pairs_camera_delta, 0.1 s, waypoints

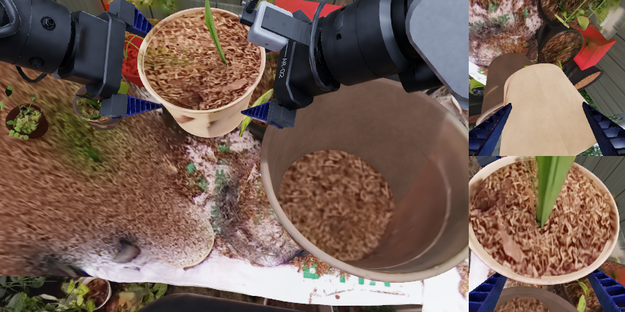R 29 -118 509, -67 5 74, 20 -95 24, 103. L -122 -134 528, 61 8 79, 6 -100 5, 103. Camera 812, 0 -45 -90

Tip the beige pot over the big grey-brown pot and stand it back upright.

R: position x=+24 y=-17 z=-37 rotation rx=+2.4 ry=-2.7 rz=-0.8 | L: position x=+49 y=-14 z=-40 rotation rx=+2.7 ry=+1.9 rz=+0.2
